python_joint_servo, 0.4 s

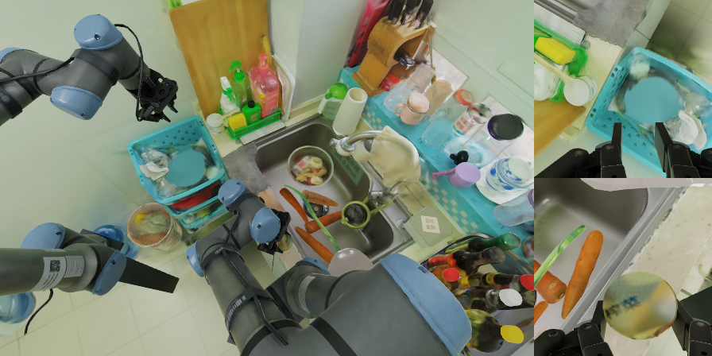R joints -35 -78 -147 -75 75 156, 246 -300 36, -8 -54 -84, -99 14 0, 55. L joints -94 -78 -109 -71 87 100, 445 129 304, 20 -7 -98, -95 25 -21, 30. Camera 26 -315 945, 43 14 -89, 31 -95 0
right.servo_j([-0.617, -1.358, -2.571, -1.308, 1.315, 2.719])
right.gripper.move(0.055)
left.servo_j([-1.640, -1.364, -1.896, -1.244, 1.513, 1.743])
left.gripper.move(0.030)

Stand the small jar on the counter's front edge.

right.servo_j([-0.617, -1.361, -2.572, -1.303, 1.314, 2.719])
right.gripper.move(0.070)
left.gripper.move(0.031)
